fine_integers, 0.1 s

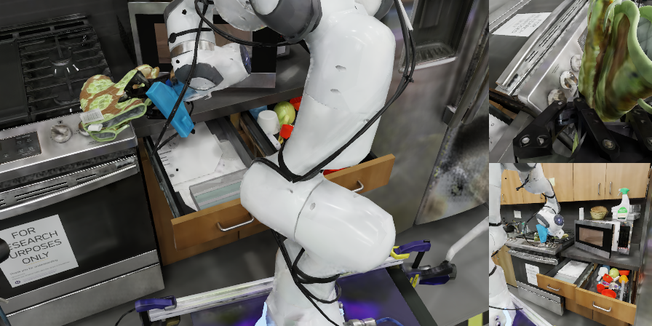R 555 253 203, 40 78 -49, 18 45 87, 38. Camera -438 236 895, 70 -20 -68, -28 -96 0
55474,25304,20345,5312,24483,14218,3779

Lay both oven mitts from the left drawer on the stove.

58335,28170,19898,5979,24302,14456,18
